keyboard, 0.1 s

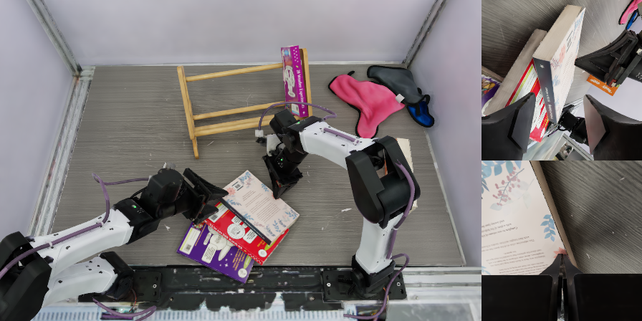R 83 929 415, -37 92 -11, 82 38 43, 0. L -74 874 372, 58 62 52, 43 -78 45, 56. Camera 966, -1 87 49, 100 2 0

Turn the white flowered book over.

L> d5 f5 w3 i1
